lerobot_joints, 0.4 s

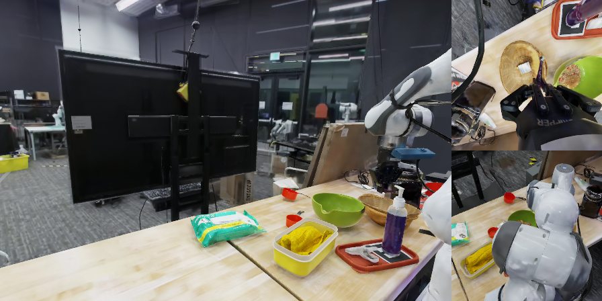R joints -15 -13 -38 -139 -10 131 -20, 282 -382 145, 3 -3 -100, 45 89 -1, 16. Camera -20 613 429, 79 -59 -18, -60 -80 3
{"j1.pos": -14.8, "j2.pos": -13.4, "j3.pos": -38.1, "j4.pos": -138.9, "j5.pos": -9.6, "j6.pos": 130.8, "j7.pos": -20.1, "grip.pos": 18}

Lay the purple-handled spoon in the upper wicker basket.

{"j1.pos": -16.1, "j2.pos": -15.5, "j3.pos": -44.0, "j4.pos": -142.8, "j5.pos": -6.7, "j6.pos": 141.7, "j7.pos": -24.8, "grip.pos": 0}
